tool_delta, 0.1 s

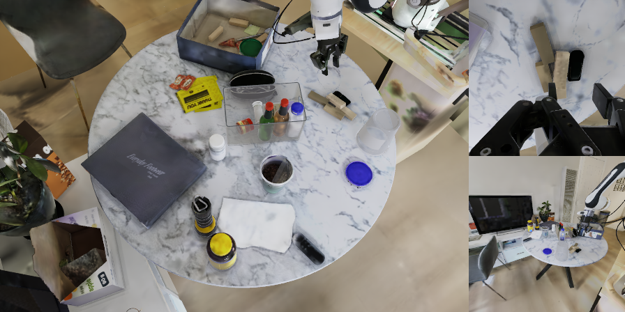R 317 947 803, 25 95 -20, 79 -8 61, 46. Camera 1094, 0 89 45, 100 0 0

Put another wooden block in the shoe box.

R464496505504497504499
